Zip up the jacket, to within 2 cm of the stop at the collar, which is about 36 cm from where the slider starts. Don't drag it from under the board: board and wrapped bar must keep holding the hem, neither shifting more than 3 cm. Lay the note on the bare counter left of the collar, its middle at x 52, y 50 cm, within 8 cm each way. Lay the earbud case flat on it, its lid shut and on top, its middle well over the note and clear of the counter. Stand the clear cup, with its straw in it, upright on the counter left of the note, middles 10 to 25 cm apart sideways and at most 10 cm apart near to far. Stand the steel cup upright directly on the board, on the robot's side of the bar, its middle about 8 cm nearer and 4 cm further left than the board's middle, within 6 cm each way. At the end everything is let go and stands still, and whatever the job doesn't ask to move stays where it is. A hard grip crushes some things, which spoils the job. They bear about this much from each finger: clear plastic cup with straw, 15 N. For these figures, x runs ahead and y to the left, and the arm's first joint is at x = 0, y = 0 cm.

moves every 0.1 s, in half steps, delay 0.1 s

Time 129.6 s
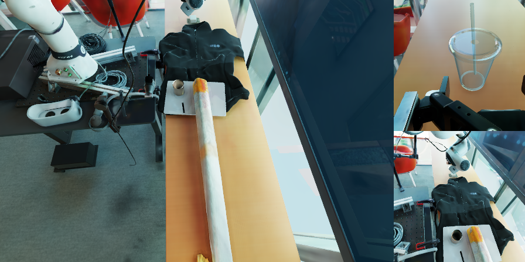C563 R495661569495542591600501505088e431555456

hold
hold
hold
hold
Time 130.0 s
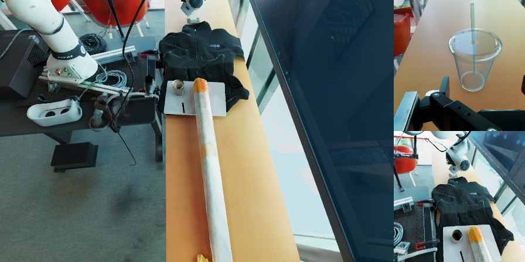C563 R495661570495542591600500506088e431555456

hold
hold
hold
hold
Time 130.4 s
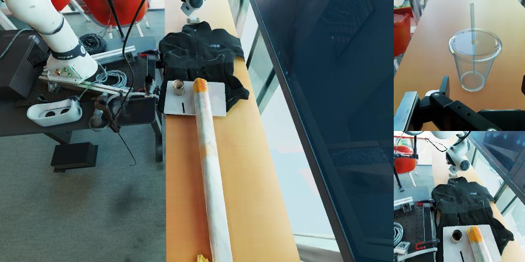C563 R495661570495542591600500506088e431555456

hold
hold
hold
hold
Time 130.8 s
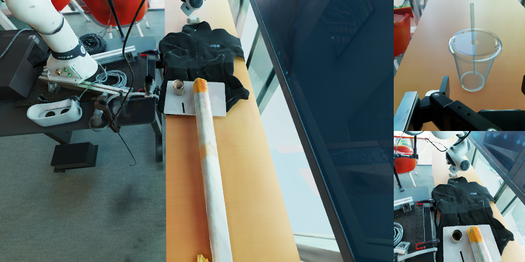C563 R495661570495542591600501505088e431555456

done
